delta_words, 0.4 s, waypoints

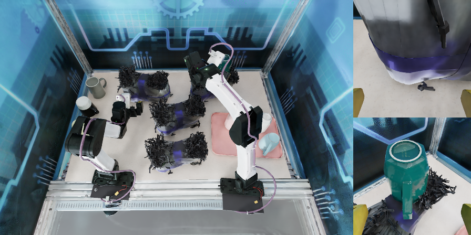R 193 679 659, 58 44 68, 77 -3 -64, 92. L -251 878 606, 7 39 92, 100 -6 -5, 93. Camera 963, 0 86 50, 100 0 0

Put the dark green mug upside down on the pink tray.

R left 9 up 6 away 9 tipaway 0 open 1 L right 0
